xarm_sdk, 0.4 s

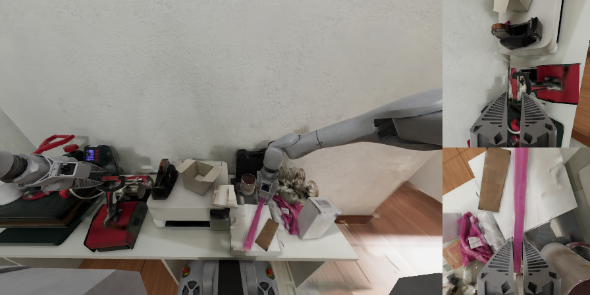R 343 -189 66, 5 -3 -100, 44 90 0, 23. L 267 527 313, 64 5 -77, -77 -5 -64, 36. Base. Camera -116 25 703, 84 2 -54, 1 -100 -1
right.set_servo_cartesian([343.4, -189.0, 65.5, 180.0, 3.4, 154.2])
right.set_gripper_position(165)
left.set_servo_cartesian([267.3, 527.1, 313.1, -140.2, 0.4, -85.6])
left.set_gripper_position(255)
base.move(0.0, 0.0, 0.0)

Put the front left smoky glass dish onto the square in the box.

right.set_servo_cartesian([343.0, -189.2, 64.8, 180.0, 3.5, 154.2])
right.set_gripper_position(249)
left.set_servo_cartesian([267.4, 527.1, 313.1, -140.2, 0.4, -85.7])
left.set_gripper_position(264)
